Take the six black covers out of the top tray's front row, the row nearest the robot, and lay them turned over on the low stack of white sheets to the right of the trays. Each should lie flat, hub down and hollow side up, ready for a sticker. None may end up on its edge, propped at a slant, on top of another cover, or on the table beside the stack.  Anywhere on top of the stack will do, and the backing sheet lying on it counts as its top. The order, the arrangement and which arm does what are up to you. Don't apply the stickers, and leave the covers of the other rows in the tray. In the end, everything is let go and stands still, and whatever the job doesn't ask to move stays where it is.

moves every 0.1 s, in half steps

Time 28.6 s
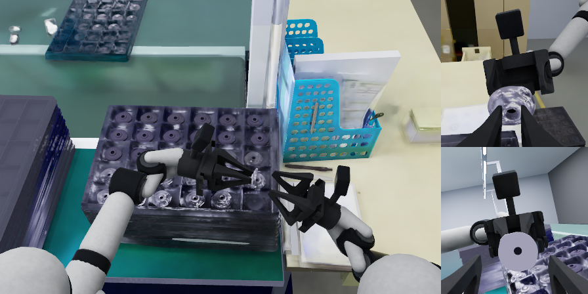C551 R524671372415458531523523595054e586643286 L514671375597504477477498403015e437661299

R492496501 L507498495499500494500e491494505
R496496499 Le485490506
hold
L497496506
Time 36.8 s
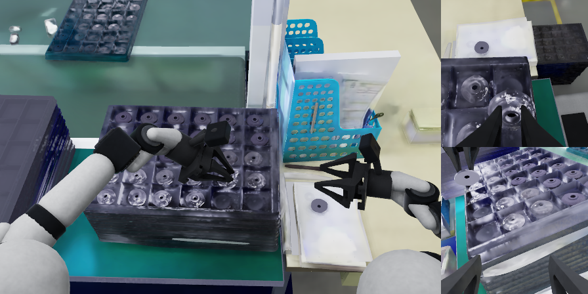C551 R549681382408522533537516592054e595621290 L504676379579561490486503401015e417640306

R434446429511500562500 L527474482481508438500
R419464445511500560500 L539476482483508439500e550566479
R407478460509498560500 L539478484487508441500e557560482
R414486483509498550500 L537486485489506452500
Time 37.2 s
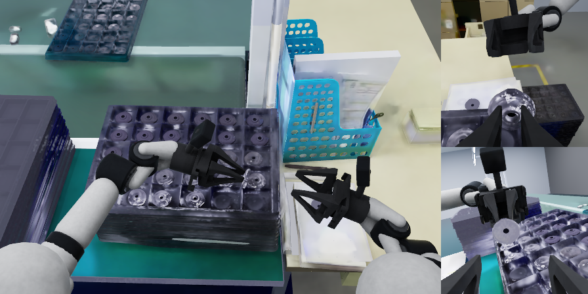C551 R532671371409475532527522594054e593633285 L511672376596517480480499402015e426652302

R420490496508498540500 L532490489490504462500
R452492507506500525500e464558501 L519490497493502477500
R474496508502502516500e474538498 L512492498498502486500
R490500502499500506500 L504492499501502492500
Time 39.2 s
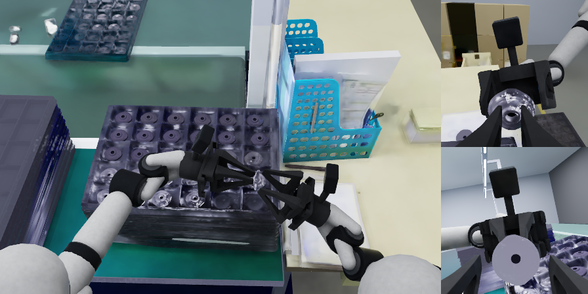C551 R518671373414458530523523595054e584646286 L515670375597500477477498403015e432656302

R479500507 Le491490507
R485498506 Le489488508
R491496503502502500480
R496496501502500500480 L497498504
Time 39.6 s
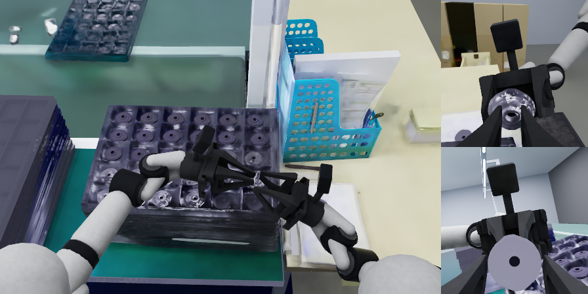C551 R516672374415458531523523595042e582647287 L515670374597500477477498403015e431655302

R496498501502500500490
R497496504502500500495
R497496504500500500495
R498496500500500500495
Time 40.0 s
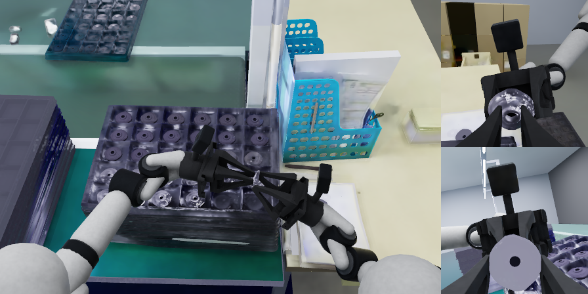C551 R516672374415458531523523595039e582647287 L515670375597500477477498403015e431655302

R498496500502500500505 L500498500500500500514
L500498500500500500507
hold
hold
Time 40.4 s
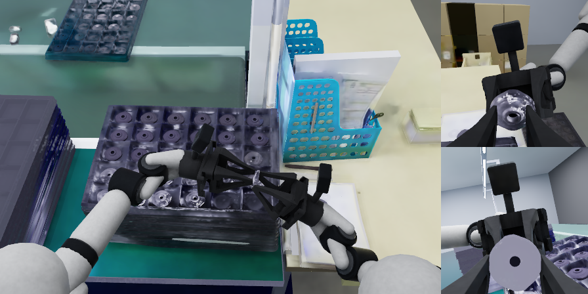C551 R516672374415458531523523595039e582647287 L515670375597500477477498403023e430654303

hold
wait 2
R517502496497500493500 L492502501501500508500
R533502495496500487500 L481504503504498517500
R569508500493500469500 L462504510507496533500
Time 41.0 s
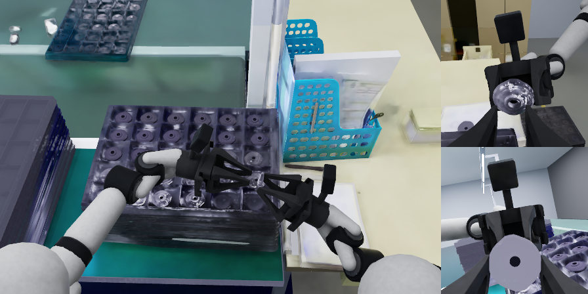C551 R519673373412464531524523594039e586643286 L513671375597508479479498402022e427652303

R592512508490500456500 L452504513511496546500
R614520521489500442500 L443506514515494559505
R621530532486502433500 L443508514516492565505
R619540540484502431500 L442512511516494567500
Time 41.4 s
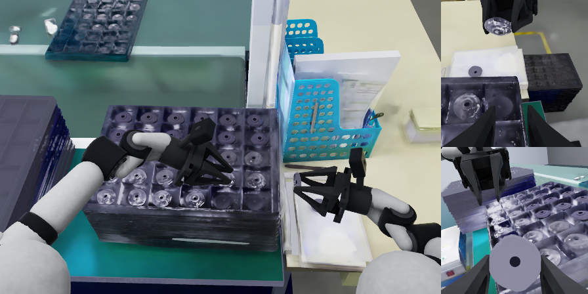C551 R537677376405498532531521593039e595628286 L504673377589543484483499401026e416641304

R618550546484502433500 L441514513516494565500
R606562548484502435500 L443516514516492565500
R593566553486502435500 L445518514516492565500
R575574554487500437500 L452522513518494565500
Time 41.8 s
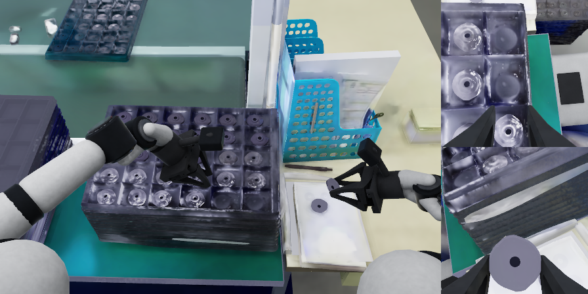C551 R561694384420553528541514590039e593620294 L491679379554584496488502401026e411626308

R565582552487500437500 L455524514518494565500
R544592541487502439500 L472528512517494561500
R529594533488502444500 L486526512516494557500
R513582522490500458500 L499532510512496542500
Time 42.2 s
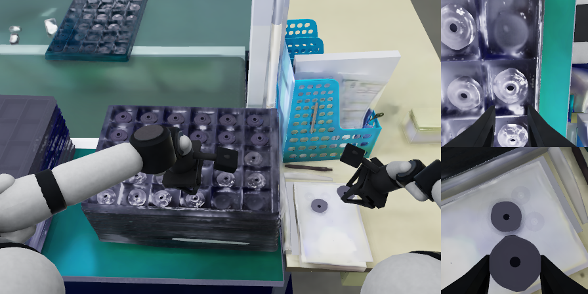C551 R572713391450584522545503589039e585622304 L484687380514599507490509401026e417618315

R502572512492500471500 L503536509510498530500
R499546506495500481500 L501530506506498515500
R497524504498502490500 L506520503
R503508505e496510499 L505508507
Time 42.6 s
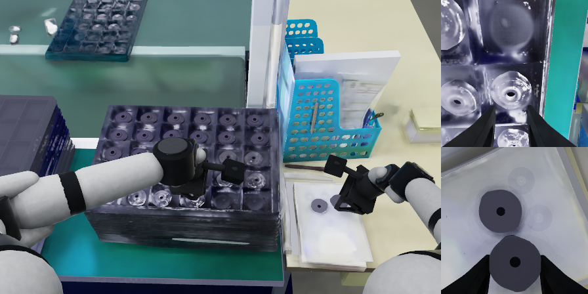C551 R571722392461590519544501590039e578626309 L483692380503599510490511401026e422619318

R510502503 L503504505
R508498503 L506502501
R503502496 L504500501
R505502497 L506500501
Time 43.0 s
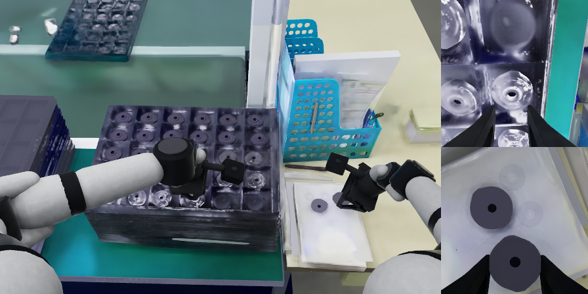C551 R572722393462590520545499589039e579626309 L483693380503599510490511401026e422619318

R503502496 L506500501
R503502496 L506500501
hold
hold
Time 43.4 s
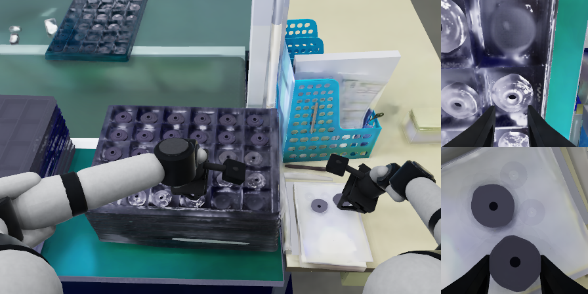C551 R572722393462590519545500589039e579626309 L484693380504599510490511401026e422619318

hold
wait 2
R502510500 L500514500
R504520499 L500526500
R501526496 L500532498
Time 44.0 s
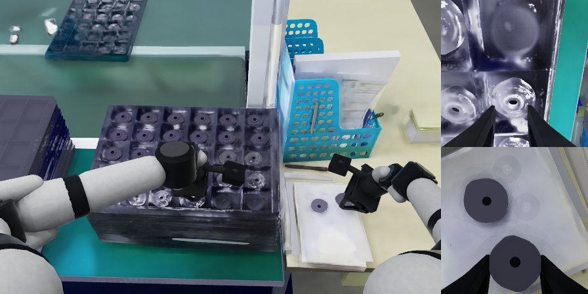C551 R574723393462590520546499589039e578627309 L484696381503599511491511401026e423621318

R493528495 L502528498
R490518499 L502518498
R492510501 L500510498
R494504501500498500514 L500506498500500500484
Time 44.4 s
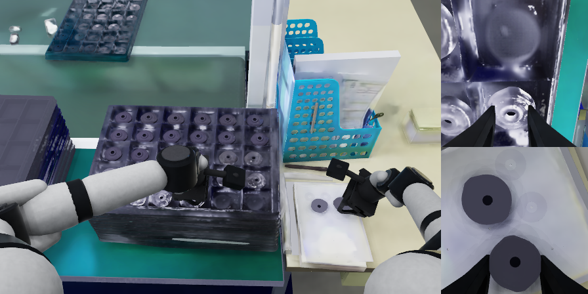C551 R573726393462590520546500589039e576629310 L484698381504599511491511401026e423623317

R496504499500498500511 L500506498498500500484
R496502499500498500507 L498506498498500502490
R496502499 L497508495
R496502499 L497508495
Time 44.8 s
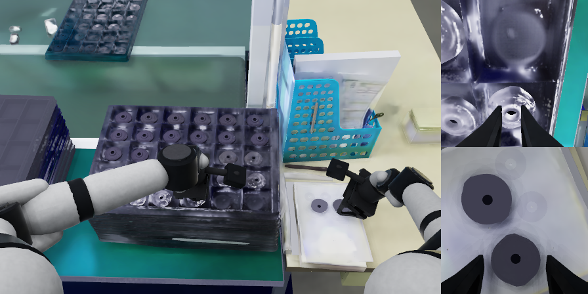C551 R573727393462590520546500589050e576629310 L485698382504599512491512401015e424623318

R496502499 L497508495
R496482499501500506500 L497488493497502493506
R496462499502500510500 L497470493496502487500
R500426498508500528500 L497454495492502472500
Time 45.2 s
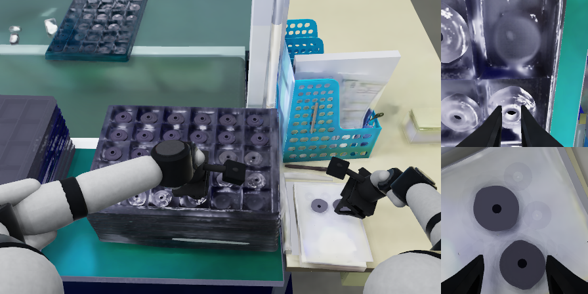C551 R571722392455587520545503589050e579628308 L486694382512599510491511401015e421622316

R503404494510500540500 L499450496488504460500
R500386486513502550505 L500450490483506449500
R489376480515502559505 L505454483482508443500
R471386461515502563500 L519458481483508439500
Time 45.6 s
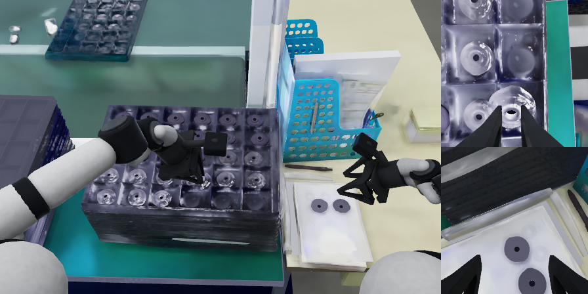C551 R567700391429565527543509590054e589623300 L488682382544590502490508401015e412624310

R461400448513502563500 L532464478481508438500
R443414437513500563500 L546472479481508438500
R429424433513500563500 L549478483481508438500
R413442432513500563500 L562480479481510436500
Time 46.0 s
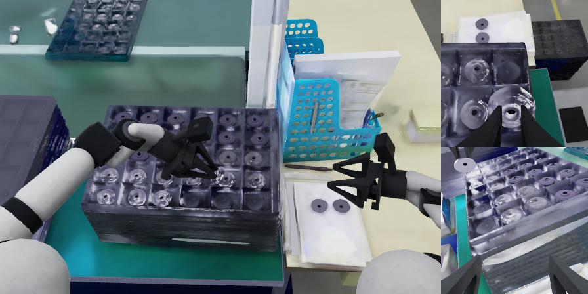C551 R553678380407517533536517592054e596623287 L498674379582557489485502401015e413635305

R404454437512500565500 L566482480483510437500e551582485
R394466454511498562500 L566486480483508439500e561582487
R388474467511498560500 L566490480483508439500
R401482487511500550500e455592493 L555492482487508450500
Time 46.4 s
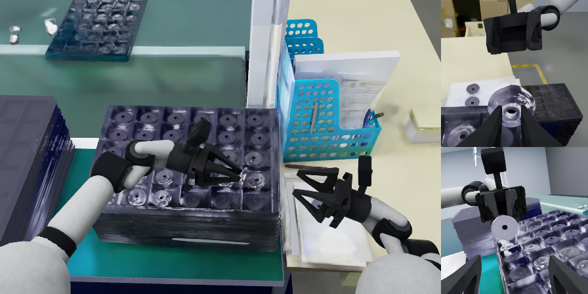C551 R536671372408479532528520594054e594633283 L509671377596521481480498402015e423649303

R417488498506500539500e450582498 L544492488492504462500
R450494507504500525500 L528490492496504475500
R471494506504500515500 L517492494498502484500
R493494509503502507500 L506496499499502494500
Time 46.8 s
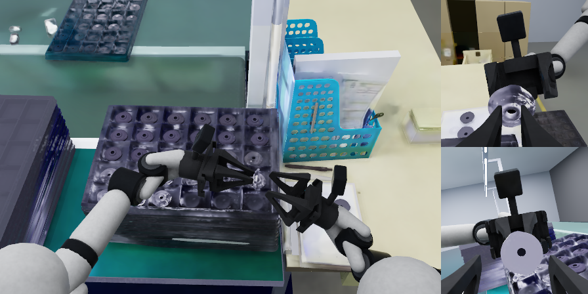C551 R522670371414459530522523595054e586645283 L515671375598502478478498402015e430654302

R501496504 Le497494504
R502498502 L500496498
R502496502 L500496498
R501496504 L498496500
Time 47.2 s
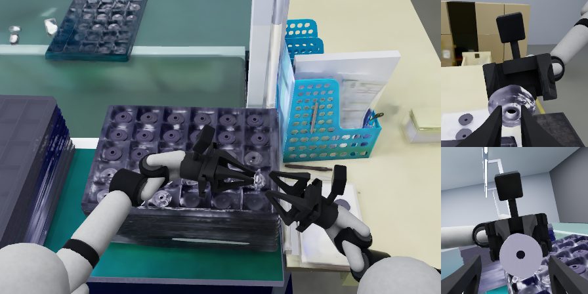C551 R522670371414459530522523595054e586646283 L515671375597501478478498403015e431654302

R501496504 L498496500
hold
hold
hold
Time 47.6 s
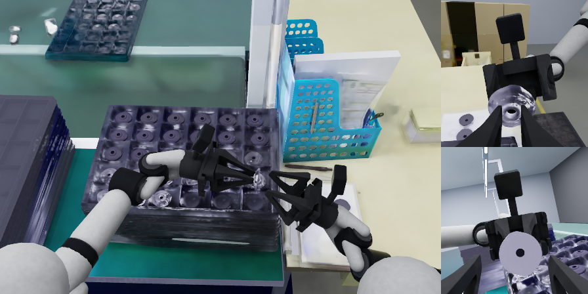C551 R522670372414459530522523595054e586646283 L515670375597501477477498403015e430654303

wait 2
R489500508
R474500514
R468500513
R468498511
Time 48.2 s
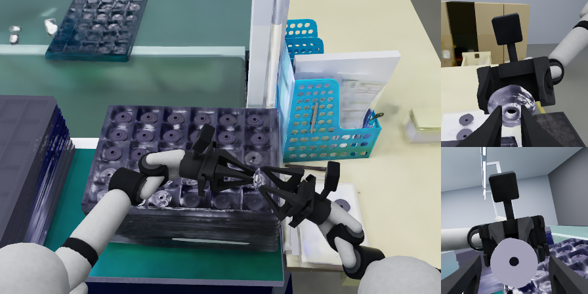C551 R519669374415457531523522595054e584647285 L515670375597501477477498403015e430654303

R479502505
R484504500
R490506499498498500480
R492504499498498500480 Le493492503
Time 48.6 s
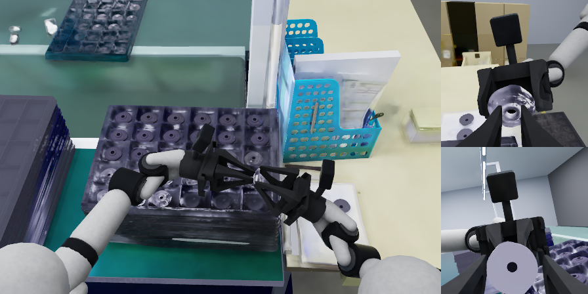C551 R517669375415457531523522595045e582648286 L515670375597501478478498403015e430654303

R494504497498498498490 Le493492503
R496504499498500498495
R496504499498500498495
R496504499498500500495
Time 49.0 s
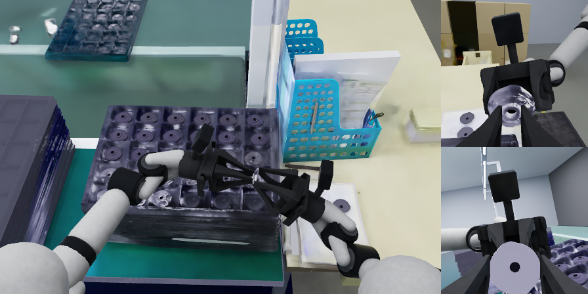C551 R516670375415457531523522595039e582648286 L515671375598501478478498402015e430653303

R498502500498500500505 L502498498500500498514
L502498498500500500507
hold
hold
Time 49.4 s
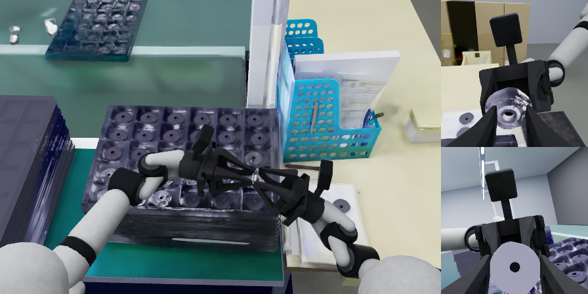C551 R516670375415458532524523594039e582648286 L515671375597501478478498403023e430653303

hold
hold
R515502496499498492500 L490498502501500506500
R531504493496500485500 L477500505504498515500
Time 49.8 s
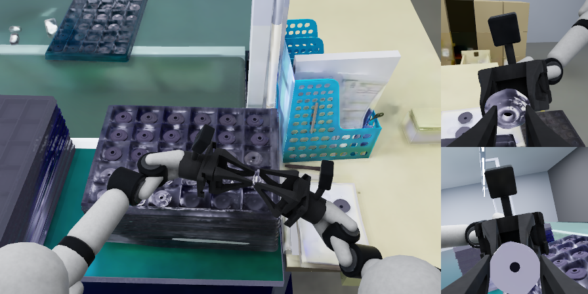C551 R518671374413461531524523594039e584645285 L514670374597503477477498403022e428652303

R560508493495500469500 L449504515509494534500
R578512494490500456500 L426510521511492548500
R595524502488500444500 L412514523513492561505
R600534507488500435500 L410516523516492567505
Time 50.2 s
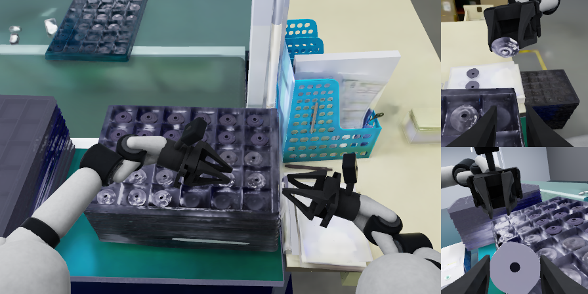C551 R533675373406493533530522593039e594631284 L502672377591537482481498402024e416641304

R593550512486502433500 L408516518518490569500
R584560517486502435500 L406514520518490567500
R570574519485500437500 L406518518518490567500
R562584519485500437500 L408520520518490567500
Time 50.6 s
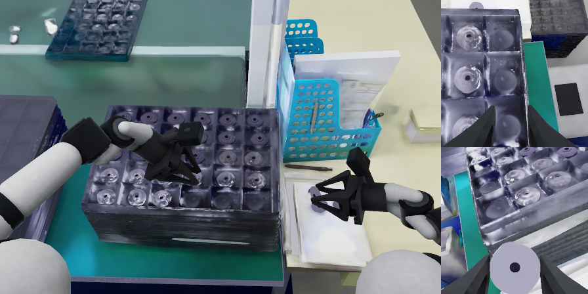C551 R549690376414541530540516590039e597619286 L485676379564576492487501401026e407625304

R550588520487500437500 L412522519518492567500
R531588521489500440500 L412524519518490567500
R518590517489500442500 L427532517519490564500
R510590514488500444500 L439538517517492559500
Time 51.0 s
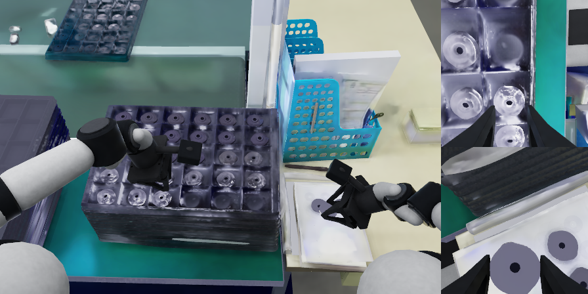C551 R557707378438574525545507589039e595619292 L470683380527596503490506401026e406616306

R500576512490498456500 L465542515514494543500
R494562511493498469500 L485544516510496530500
R495542509497500479500 L490534515506496515500
R493526505498500488500 L497522510
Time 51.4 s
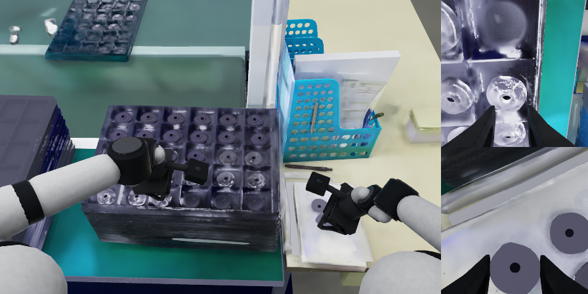C551 R558721379459589519546501589039e589623298 L466693380504600509490509401026e411617310

R495510503 L496508512
R499502504 L493504509
L497502508
L497502508
L497500510
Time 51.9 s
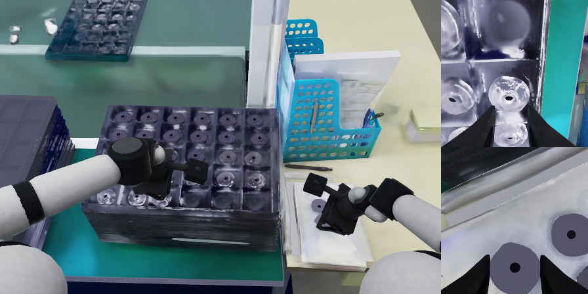C551 R558722379462590519546501589039e588624299 L466693381504599509490510401026e411617310

L497500508
L497500506
L497502504
hold
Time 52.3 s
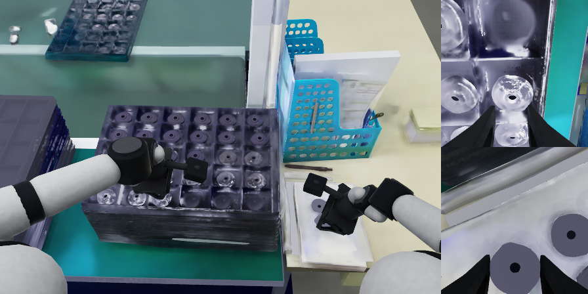C551 R558722379462590519546501589039e588624299 L465693381504599510491510401026e411618310

hold
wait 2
R498508502 L500512500
R496518501 L502526500
R494520499 L503532496
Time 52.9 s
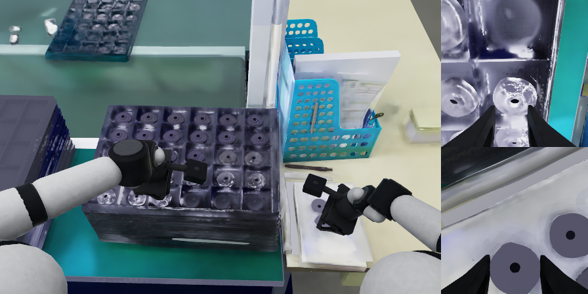C551 R558724380463591519545500589039e587625300 L465695382503599511492511401026e412619310

R494516501 L503530496
R496512499 L502518498
R498508500 L502512498
R498502500502500502514 L503506496500502500484
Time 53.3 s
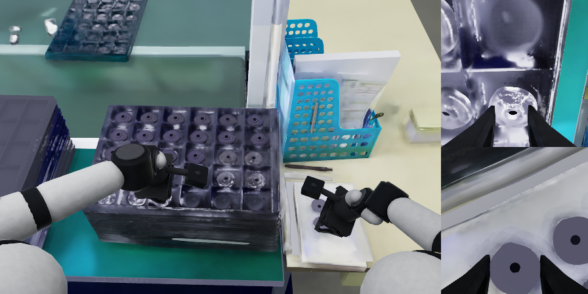C551 R557726380462591519545500589039e586626300 L465699382503599511492511401026e412621310

R498502500502500502511 L501506496500502500484
R498500500500500502507 L499506496498502502490
R498500500 L499506494498502502495
L499506494498500500495
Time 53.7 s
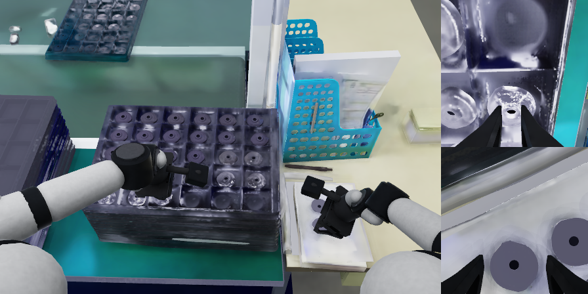C551 R557726380462590519545500589050e586626300 L466698383504599512491512401015e412621310

L499506494498500500495
R498482498501500506500 L499488494497502495505
R498462498502500512500 L499468494496502489500
R500432498508500529500 L507444495492502472500
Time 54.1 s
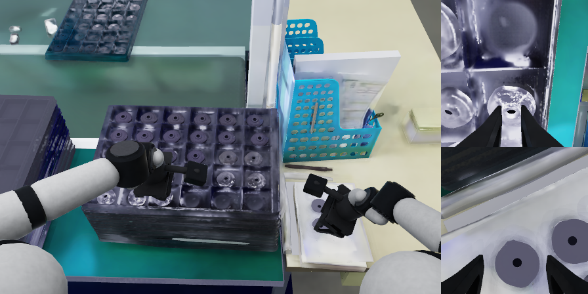C551 R556721380455587521545502589050e588625298 L467695382511599509490510401015e411620309

R500414500512500544500 L512426502492504458500
R505402495512502552505 L525430494488506448500
R499402482511500558505 L541440484483506441500
R487400476513500563500 L565452482483508439500
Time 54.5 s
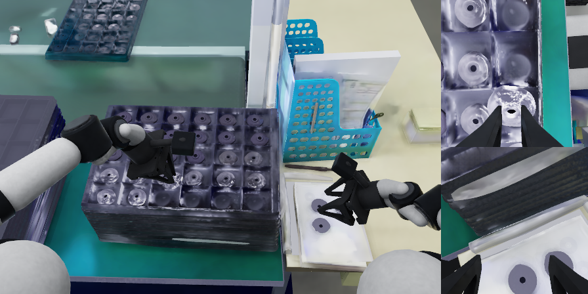C551 R555700380425560529543510590054e595620290 L475680382548588500489506401015e406621305

R484400475513500563500 L575462485483508439500
R471406467513500563500 L583474486481508436500
R461412462513498563500 L591476485484508435500e535582497
R441426461512498565500 L596476482484508435500e547588495
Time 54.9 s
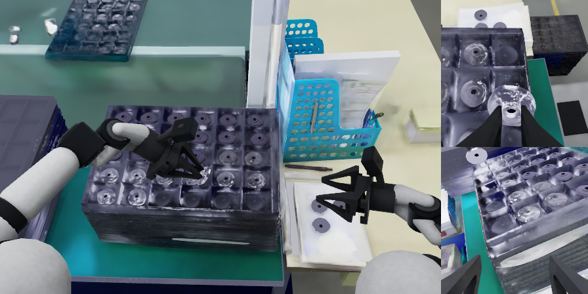C551 R548680374407517533536518592054e598622284 L491674380581558488485501401015e410633304

R428436465513500563500 L596478482484508435500
R413454477513498563500 L592482482483508437500
R404468490513498561500 L587482485485508439500
R413482501511500550500 L571484486489506450500
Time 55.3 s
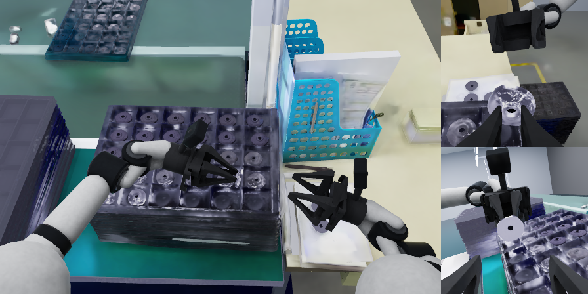C551 R531671370408475531526522594054e593634282 L509672376596518479479497402015e422648303

R430490508508500540500 L556486488492504460500
R458492512506500525500 L533486495496502475500
R472492510504500517500 L520490499498502484500
R489494504503500509500 L508490501501500492500
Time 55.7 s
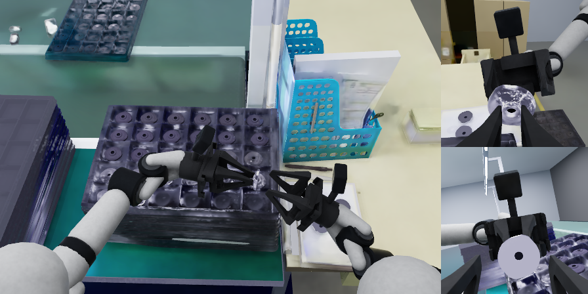C551 R522670372413460530522523595054e586644284 L515671374597502477477498403015e429653303

L502492502
L498494502
L497492504
L497492504
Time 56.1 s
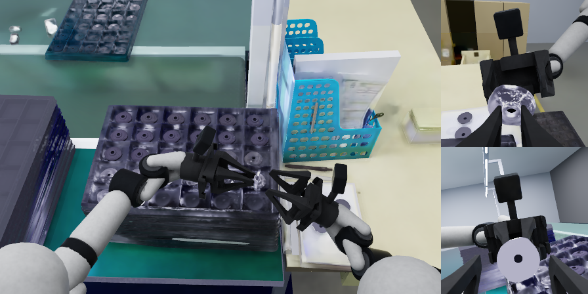C551 R522670372414459530522522595054e586645284 L515671374597501477477498403015e430654303

L497492504
L500494502
L500496502
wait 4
R485502506
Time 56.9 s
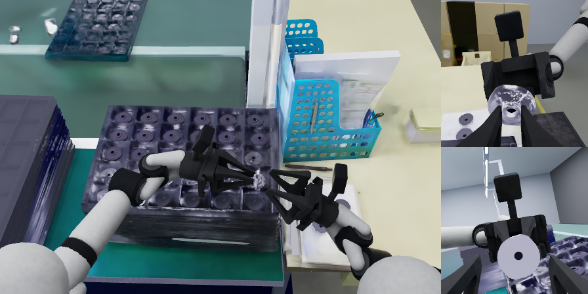C551 R522670372414458530522522595054e586645284 L515671375597501478478498403015e430654303

R472502512
R466500513
R468500509
R477500507
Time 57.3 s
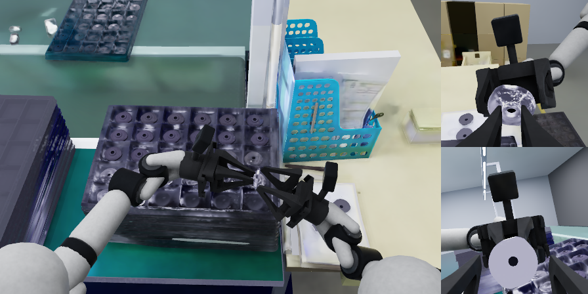C551 R518670374415457531523522595054e583648285 L515671375597501478478498403015e430654303

R483500504
R490502500498500498480
R492502499498500498480 Le495492505
R492502497498498498490 Le495492505
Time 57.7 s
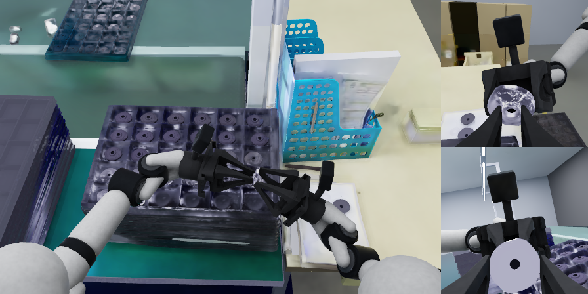C551 R517670375415457531523523595039e582648286 L515670375598501479479498402015e430653303

R494502497498498498495 L501498496
R494502499500498498495
R496504499500498498495
R496502497500498498505 L502500498500502500514
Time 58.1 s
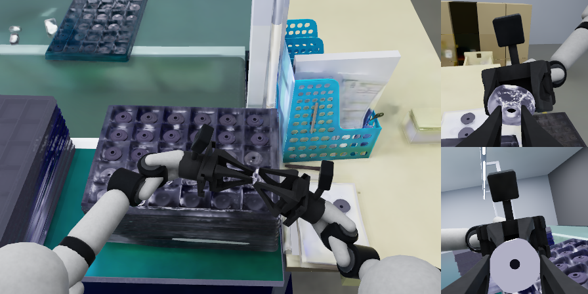C551 R516670375415457531523522595039e582648286 L515670375598501479479498402017e429653303

L502500498500502500507
hold
hold
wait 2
R517500496497500493500 L486502502501500508500
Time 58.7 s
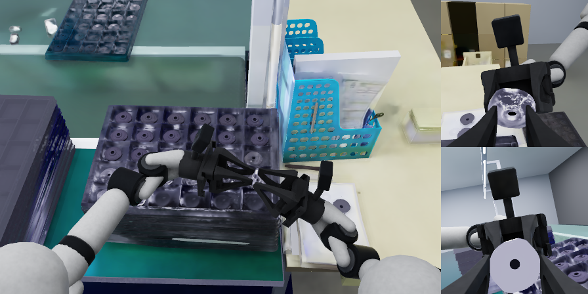C551 R516670374414459531523523595039e584646286 L515670375597501478478498403023e428652304

R531502493496500487500 L473502506504498517500
R568506494495502469500 L439504515507494533500
R589508497492502456500 L416508524511492548500
R613520503488502444500 L395514525515492561505
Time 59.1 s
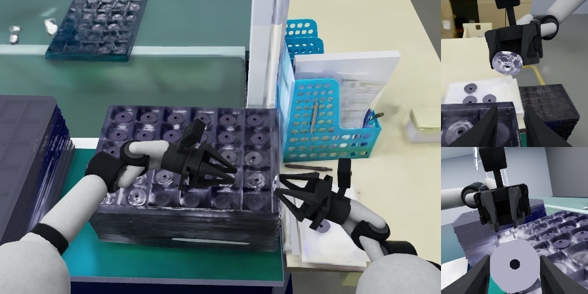C551 R529674373407482533528523593039e592635284 L504671376595526480480498402023e419644303

R618528508487500437500 L391516522516490567505
R616542509486500433500 L388516519518490569500
R611548517488502433500 L386516519518490569500
R604564520486502435500 L386518521518490567500
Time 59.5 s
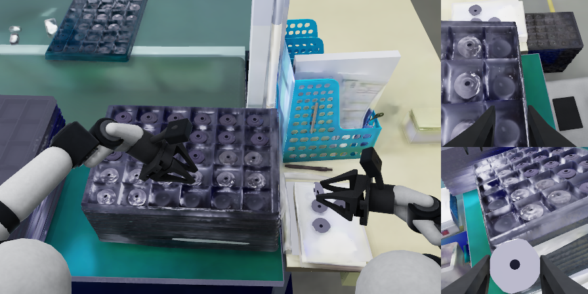C551 R549682374408524532536518591039e599620284 L485675379576563488484500401026e407629303

R594574518485500437500 L388518519518490567500
R578584520487500437500 L390522518518490567500
R560590521487500437500 L392522518520490568500
R536594518487500441500 L404532518519490564500
